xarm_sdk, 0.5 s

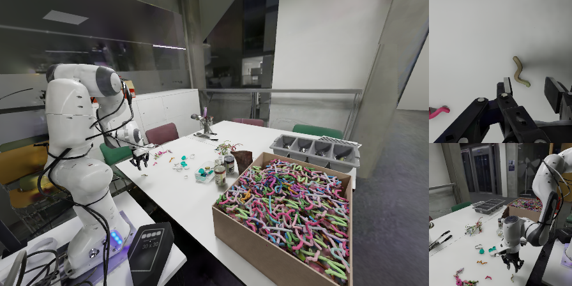R 312 367 74, 0 0 -100, -99 -13 0, 41. Camera 6 -647 641, 66 63 -41, 66 -74 -7
arm.set_servo_cartesian([312.4, 367.1, 74.4, 180.0, 0.0, -82.5])
arm.set_gripper_position(399)

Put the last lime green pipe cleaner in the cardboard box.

arm.set_servo_cartesian([314.2, 366.8, 49.7, 179.9, -0.1, -82.1])
arm.set_gripper_position(397)
